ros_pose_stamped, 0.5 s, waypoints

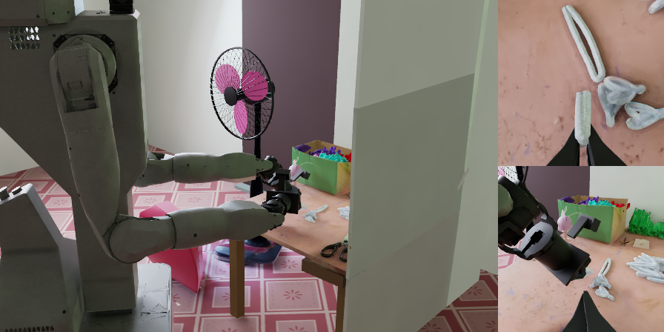R 576 41 157, 40 91 -9, 91 -40 0, 0. L 646 214 32, 56 18 -81, 32 -95 1, 6. Base. Camera 230 -1640 879, 12 93 -34, 99 -13 0
right_pose: {position: {x: 0.5762, y: 0.0407, z: 0.1573}, orientation: {x: -0.618, y: -0.403, z: -0.566, w: 0.368}}
right_gripper: {position: 0.0000}
left_pose: {position: {x: 0.6464, y: 0.2138, z: 0.0315}, orientation: {x: -0.939, y: -0.154, z: -0.303, w: 0.047}}
left_gripper: {position: 0.0055}
base: {forward: 0.0000, left: 0.0000, turn_left: 0.000}

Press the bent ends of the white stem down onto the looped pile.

right_pose: {position: {x: 0.5763, y: 0.0405, z: 0.1573}, orientation: {x: -0.618, y: -0.403, z: -0.566, w: 0.367}}
left_pose: {position: {x: 0.6459, y: 0.2098, z: 0.0163}, orientation: {x: -0.940, y: -0.152, z: -0.302, w: 0.045}}
left_gripper: {position: 0.0000}
